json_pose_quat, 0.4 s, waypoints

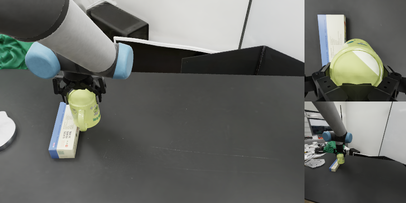R 600 32 149, 0 0 -100, 7 -100 0, 83. Camera -76 -201 821, 71 3 -70, 4 -100 0
{"arm": {"position": [0.600, 0.032, 0.149], "rotation": [0.002, -0.999, -0.033, 0.001], "gripper": 0.083}}

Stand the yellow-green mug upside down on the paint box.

{"arm": {"position": [0.600, 0.060, 0.147], "rotation": [0.002, -0.999, -0.033, 0.002], "gripper": 0.060}}
